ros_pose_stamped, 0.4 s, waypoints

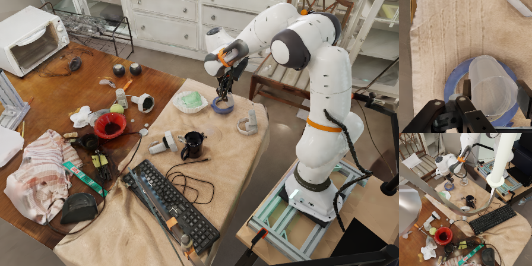R 513 -150 88, -23 -8 -97, -27 96 -1, 50. Camera -86 720 1139, 41 -46 -79, -75 -67 0
pose: {position: {x: 0.5129, y: -0.1495, z: 0.0883}, orientation: {x: 0.135, y: -0.983, z: 0.023, w: 0.122}}
gripper: {position: 0.0500}

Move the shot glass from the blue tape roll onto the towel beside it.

pose: {position: {x: 0.4587, y: -0.1418, z: 0.0919}, orientation: {x: 0.145, y: -0.989, z: -0.006, w: -0.010}}
gripper: {position: 0.0095}
